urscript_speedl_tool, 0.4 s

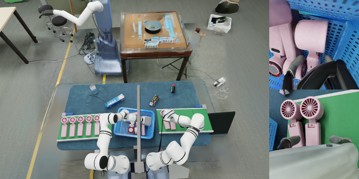R 348 1283 484, -33 85 40, 94 34 6, 65, tips -1 86 133, -12 137 155, -14 79 84, -31 80 76, -48 86 70. L 53 1351 473, -23 95 -20, 97 24 2, 49, tips 16 86 131, 34 132 146, 27 79 92, 41 82 80, 57 89 63. Camera 1394, -2 84 54, 100 2 0

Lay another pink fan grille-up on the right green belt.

speedl(in_tool([0.000, 0.000, 0.000, 0.00, 0.00, 0.00]), a=5) # right
rq_move(85) # right
set_thumb([0.000, 0.000, 0.000]) # right
set_index([0.000, 0.000, 0.000]) # right
set_middle([0.000, 0.000, 0.000]) # right
set_ring([0.000, 0.000, 0.000]) # right
set_little([0.000, 0.000, 0.000]) # right
speedl(in_tool([0.001, 0.000, 0.000, 0.00, -0.01, 0.00]), a=5) # left
rq_move(255) # left
set_thumb([-0.006, 0.015, -0.018]) # left
set_index([0.000, -0.024, -0.003]) # left
set_middle([0.000, 0.000, 0.000]) # left
set_ring([0.000, 0.000, 0.000]) # left
set_little([0.000, 0.000, 0.000]) # left
